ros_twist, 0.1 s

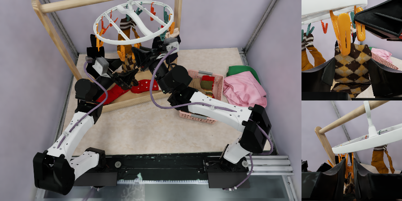R 331 86 463, 77 50 40, 64 -67 -39, 18. L 323 128 382, 63 -72 30, -75 -66 0, 72. Camera -158 16 955, 48 4 -88, 0 -100 -4

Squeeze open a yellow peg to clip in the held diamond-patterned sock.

right_twist: {linear: {x: 0.000, y: 0.000, z: 0.000}, angular: {x: 0.00, y: 0.00, z: 0.00}}
right_gripper: {position: 0.000}
left_twist: {linear: {x: 0.000, y: 0.000, z: 0.000}, angular: {x: 0.00, y: 0.00, z: 0.00}}
left_gripper: {position: 0.062}
